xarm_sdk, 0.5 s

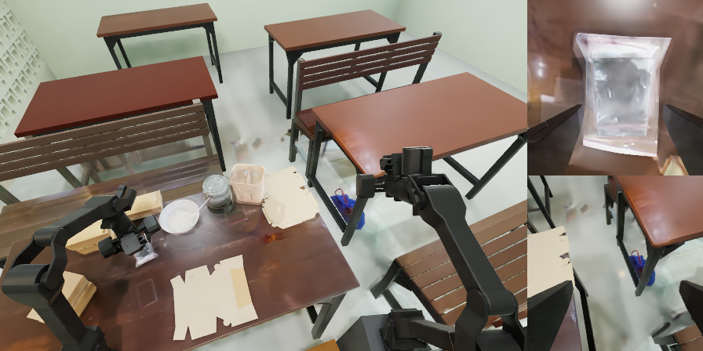R 354 -407 275, 76 -1 -65, -2 -100 -1, 86. L 337 379 35, 0 0 -100, -51 86 0, 63. Camera -111 -55 854, 67 -2 -75, -6 -100 -3
right.set_servo_cartesian([354.3, -406.6, 275.1, -179.2, -49.7, -2.1])
right.set_gripper_position(850)
left.set_servo_cartesian([336.6, 378.6, 34.5, -179.8, 0.1, -149.6])
left.set_gripper_position(627)

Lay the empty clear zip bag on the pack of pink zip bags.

right.set_servo_cartesian([354.3, -406.6, 275.1, -179.3, -49.8, -2.0])
left.set_servo_cartesian([336.2, 378.6, 62.5, -179.8, 0.0, -149.6])
left.set_gripper_position(849)
